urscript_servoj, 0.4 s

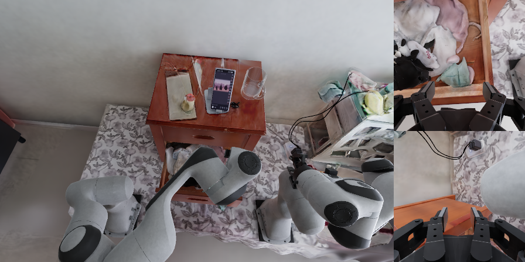R joints 104 -95 13 -160 -33 57 133, 115 -348 338, 67 -4 -75, -74 4 -67, 35. L joints 11 -55 -71 -115 -43 93 -84, 69 -105 248, 14 6 -99, -18 -98 -8, 73. Camera -192 24 1133, 48 0 -88, 4 -100 2
servoj([1.8076, -1.6659, 0.2288, -2.7919, -0.5731, 1.0002, 2.3224]) # right
rq_move(149) # right
servoj([0.1838, -0.9665, -1.2464, -2.0038, -0.7499, 1.6192, -1.4588]) # left
rq_move(35) # left

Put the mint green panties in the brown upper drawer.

servoj([0.1191, -0.9528, -1.2032, -2.0423, -0.7533, 1.5688, -1.4859]) # left
rq_move(14) # left
